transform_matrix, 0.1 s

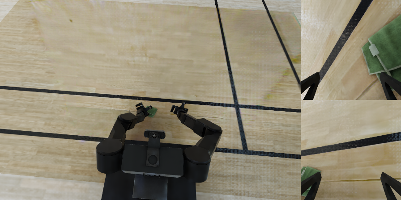R 550 -196 152, 76 14 -63, -4 -96 -27, 99. L 563 122 66, 78 -2 -63, -53 -55 -64, 99. Camera -117 9 1459, 48 3 -88, 9 -100 1
right matrix: 0.649 -0.042 0.760 0.550 -0.231 -0.962 0.144 -0.196 0.725 -0.269 -0.634 0.152; gripper: 0.099
left matrix: 0.331 -0.533 0.779 0.563 -0.835 -0.550 -0.021 0.122 0.439 -0.643 -0.627 0.066; gripper: 0.099

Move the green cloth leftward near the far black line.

left matrix: 0.332 -0.532 0.779 0.563 -0.835 -0.549 -0.020 0.124 0.438 -0.644 -0.627 0.064
